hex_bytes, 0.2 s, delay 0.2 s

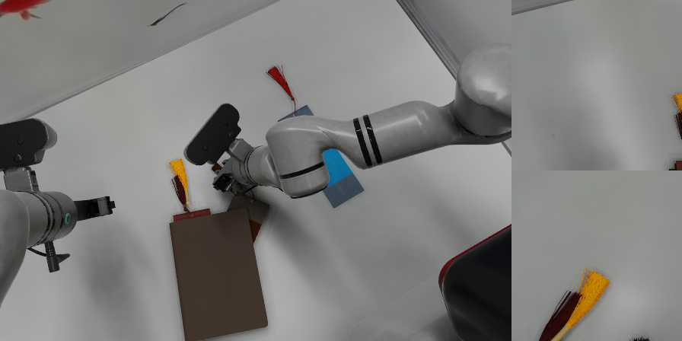R -59 770 227, -34 91 24, 57 0 82, 19. L -244 626 121, -5 97 24, 98 0 22, 20. Camera 806, 0 96 28, 100 0 0

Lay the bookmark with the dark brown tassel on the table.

7F2806851800800800AFA800800800800800800AD0
